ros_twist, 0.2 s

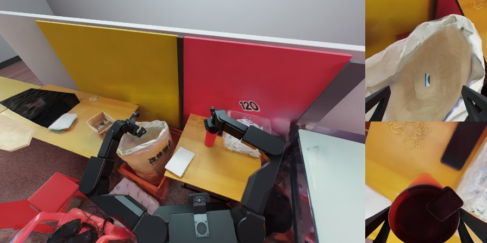R 533 -161 176, 19 2 -98, 6 -100 -1, 84. L 564 332 177, 50 -38 -78, -60 -80 0, 99. Camera -68 70 942, 66 -3 -75, -6 -100 -1

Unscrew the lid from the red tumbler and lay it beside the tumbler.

right_twist: {linear: {x: 0.005, y: 0.000, z: 0.011}, angular: {x: 0.02, y: -0.02, z: -0.03}}
right_gripper: {position: 0.043}
left_twist: {linear: {x: 0.000, y: 0.000, z: 0.000}, angular: {x: 0.00, y: 0.00, z: 0.00}}
left_gripper: {position: 0.100}
